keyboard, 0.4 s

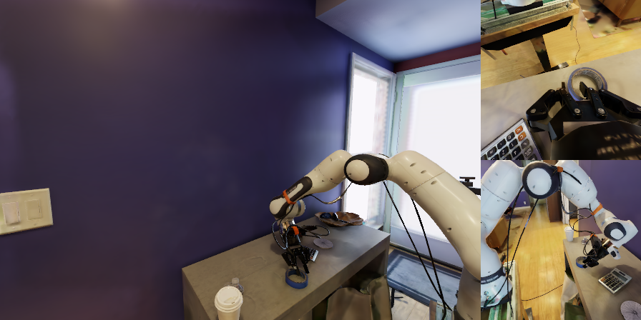R 272 610 795, 21 73 -65, -95 1 -31, 41. Camera 636, 0 13 99, 100 1 0

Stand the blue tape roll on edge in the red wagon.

> d3 f2 s5
